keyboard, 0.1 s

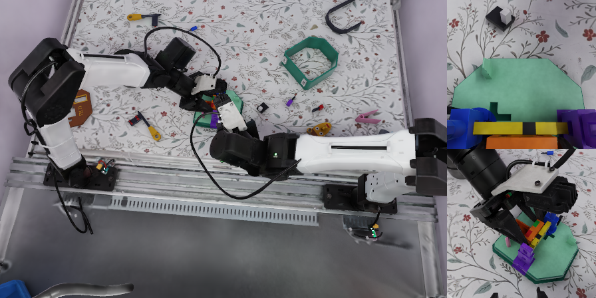R 6 698 293, -37 59 72, 89 -1 46, 27. L -31 805 406, 70 70 -13, -17 -1 -99, 48. Camera 854, 0 95 31, 100 -1 0

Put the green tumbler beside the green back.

L> x1
